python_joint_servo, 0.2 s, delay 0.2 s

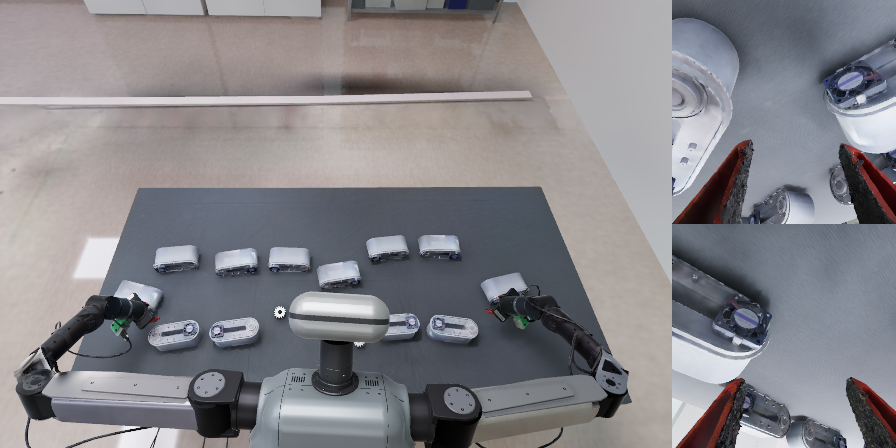R joints 16 98 -81 -4 -39 148, 415 -530 89, 40 18 -90, -72 66 -19, 58. L joints -14 87 -80 -1 43 -141, 313 605 94, 31 -10 -95, 67 73 14, 57. Camera -129 7 1303, 57 1 -82, 5 -100 2
right.servo_j([0.288, 1.708, -1.415, -0.073, -0.685, 2.586])
right.gripper.move(0.058)
left.servo_j([-0.250, 1.510, -1.393, -0.024, 0.743, -2.453])
left.gripper.move(0.057)

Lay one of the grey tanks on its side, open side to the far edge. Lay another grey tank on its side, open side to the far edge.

right.servo_j([0.338, 1.725, -1.363, -0.108, -0.813, 2.449])
left.servo_j([-0.310, 1.523, -1.327, 0.036, 0.873, -2.344])
left.gripper.move(0.058)
